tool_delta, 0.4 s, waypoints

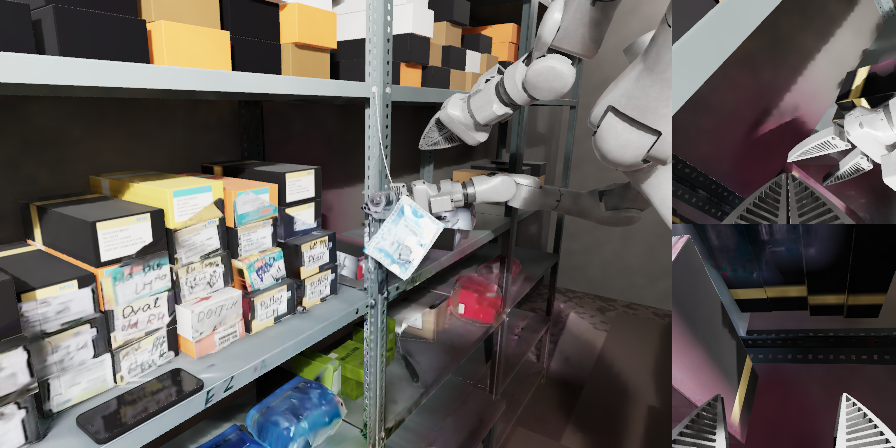R 91 252 1183, -98 19 5, -19 -98 2, 86. L 194 68 1009, -42 41 81, 79 61 10, 0. Camera 397, 0 24 97, 100 0 0

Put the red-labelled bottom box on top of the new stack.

R514512574500498500499 L500500500500500500501
